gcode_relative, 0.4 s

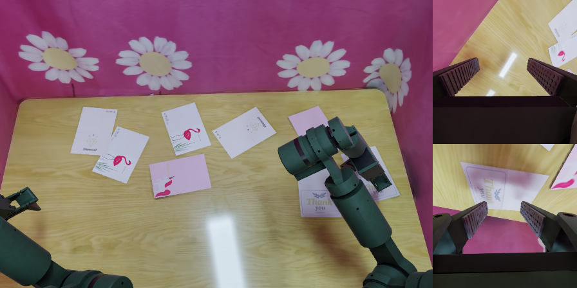R 408 -378 44, 14 -51 -85, 96 27 -1, 61. L 339 426 100, 26 0 -97, 58 -80 16, 85. Camera 54 36 929, 46 -4 -89, -10 -100 0

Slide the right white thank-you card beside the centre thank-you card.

T1 G91 G1 X4.8 Y-3.4 Z-16.6 A0.1 B-0.2 C5.3 S60.4
